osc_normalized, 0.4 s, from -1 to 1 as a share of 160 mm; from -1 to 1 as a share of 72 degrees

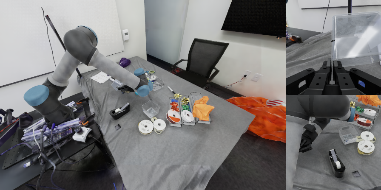R 481 -2 78, -58 77 -25, 81 59 -8, 3. Camera 272 -718 627, 39 63 -67, 82 -57 -6

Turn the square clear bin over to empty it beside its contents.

[-0.004, 0.005, 0.010, -0.002, -0.001, 0.000, 0.99]
